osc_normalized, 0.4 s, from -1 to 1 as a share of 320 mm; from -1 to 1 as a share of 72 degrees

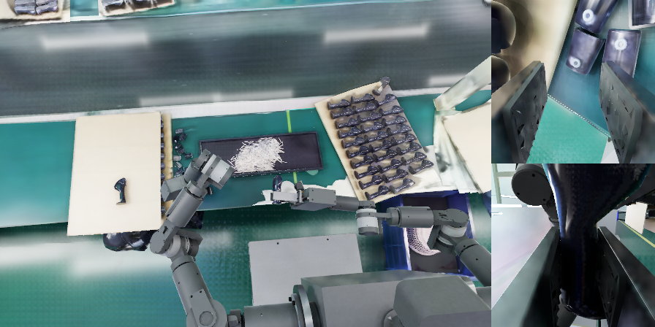R 322 186 194, 14 97 19, 2 19 -98, 17. L 371 510 37, -17 39 -90, 34 -84 -43, 30. Camera 168 293 1139, 27 -2 -96, -8 -100 0

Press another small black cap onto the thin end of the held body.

[0.000, 0.000, 0.000, 0.000, 0.000, 0.000, 1.00, -0.016, 0.010, -0.013, 0.000, 0.000, -0.001, 0.34]
